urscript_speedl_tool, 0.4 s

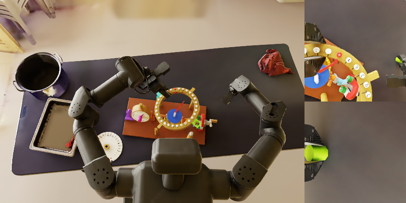R 532 1330 643, 38 86 32, -64 0 77, 31. L 62 1134 527, 47 88 6, 40 -15 -90, 27. Camera 1351, -2 92 39, 100 2 0

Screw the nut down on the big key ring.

speedl(in_tool([0.000, 0.000, 0.000, 0.00, 0.00, 0.00]), a=5) # right
rq_move(255) # right
speedl(in_tool([-0.033, 0.014, 0.132, -0.16, -0.38, 0.21]), a=5) # left
rq_move(255) # left
